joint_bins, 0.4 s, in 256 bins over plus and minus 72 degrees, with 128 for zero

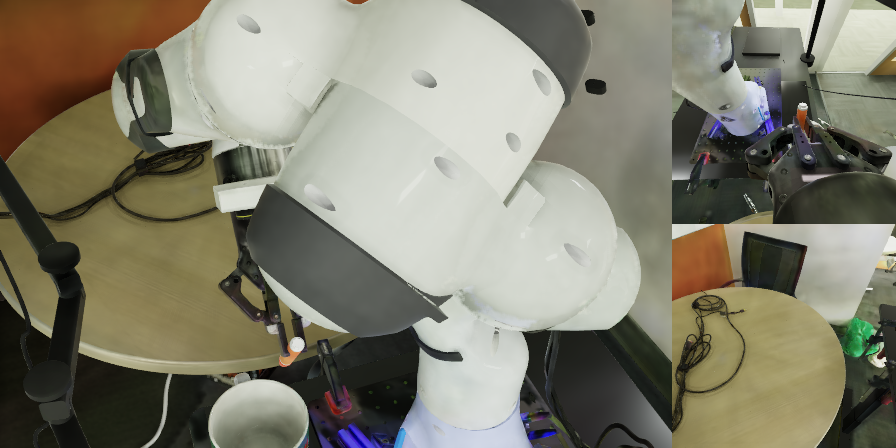R joints 149 44 -118 -158 43 78 -7, 95 171 285, -72 2 -69, 2 100 1, 15. Camera -430 318 936, 70 -26 -66, -34 -94 1

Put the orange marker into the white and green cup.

128 132 139 127 139 124 128 1
